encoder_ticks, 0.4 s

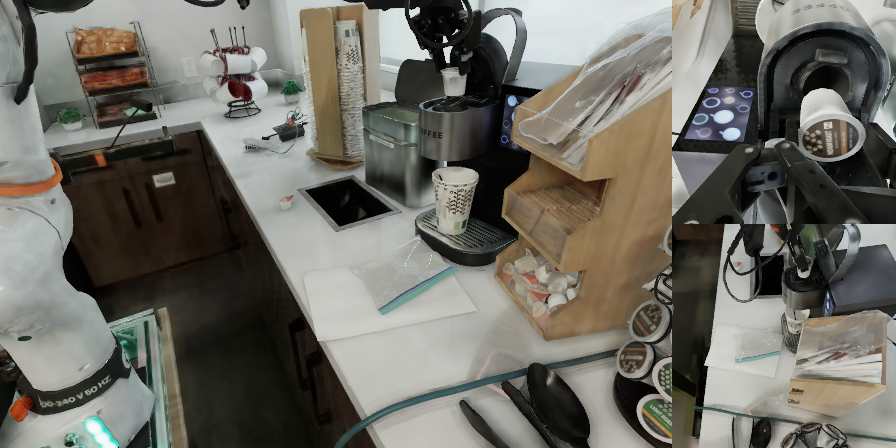R joints -5 12 11 -85 -3 117 -1, 709 62 359, 34 4 -94, -12 99 0, 49. Camera 206 -541 486, 33 80 -49, 90 -42 -9
1995,2183,2174,1079,2018,3377,2037,49

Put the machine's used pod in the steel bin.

2007,2173,2178,1065,2014,3387,2051,39
